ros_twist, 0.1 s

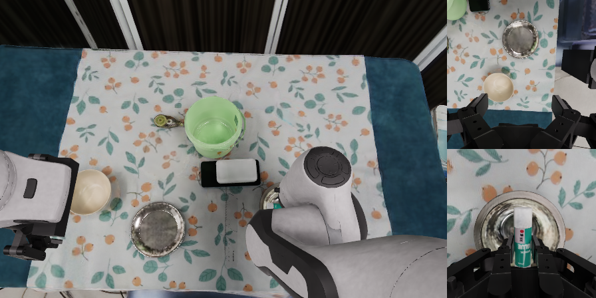R 405 -165 67, 0 -1 -100, -100 2 0, 23. L 333 251 318, 2 -1 -100, -100 0 -2, 85. Camera 257 -8 834, 36 0 -93, 4 -100 1

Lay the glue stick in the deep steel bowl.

right_twist: {linear: {x: -0.001, y: 0.002, z: -0.023}, angular: {x: 0.00, y: 0.00, z: 0.00}}
right_gripper: {position: 0.000}
left_twist: {linear: {x: 0.000, y: 0.000, z: 0.000}, angular: {x: 0.00, y: 0.00, z: 0.00}}
left_gripper: {position: 0.085}
